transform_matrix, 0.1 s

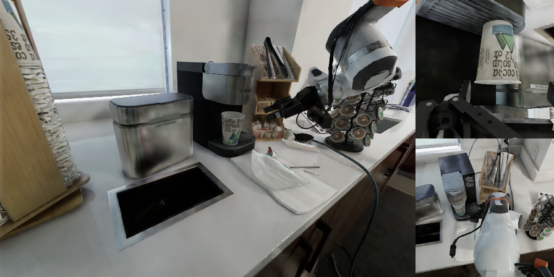R 622 -14 167, 63 62 -47, -70 72 0, 88. Camera 270 487 329, 74 -53 -42, -57 -82 4
matrix: -0.335 -0.698 0.633 0.622 -0.325 0.716 0.618 -0.014 -0.884 0.002 -0.467 0.167; gripper: 0.088

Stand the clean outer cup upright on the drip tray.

done
